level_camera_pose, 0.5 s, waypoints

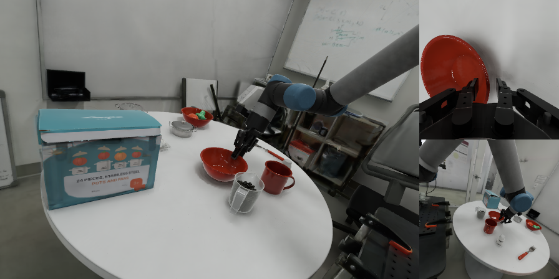R 192 345 674, -27 92 -27, 65 38 66, 30. Camera 402, 11 42 90, 97 -25 0
R548586419473592473565538566030

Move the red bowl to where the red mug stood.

R548587418472592473565539566000
